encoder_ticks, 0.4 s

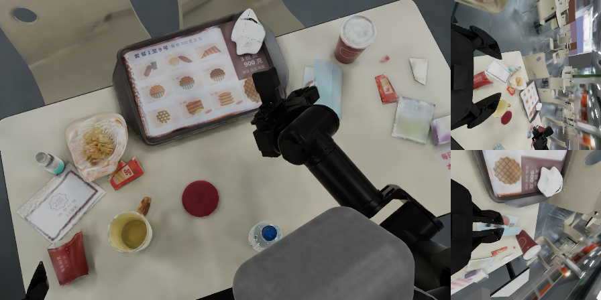R joints -19 -6 26 -88 -40 59 -79, 501 -249 62, 49 -64 -59, -30 -76 58, 9. L joints 32 8 61 -140 1 44 -77, 275 448 256, 77 -30 -56, -39 -92 -3, 92. Camera 153 75 1140, 23 -7 -97, -28 -96 0
1831,1975,2340,1044,1590,2718,1154,9,2409,2142,2744,453,2061,2551,1173,92

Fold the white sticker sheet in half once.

1840,1974,2327,1007,1576,2744,1139,50,2409,2142,2744,453,2061,2551,1173,92
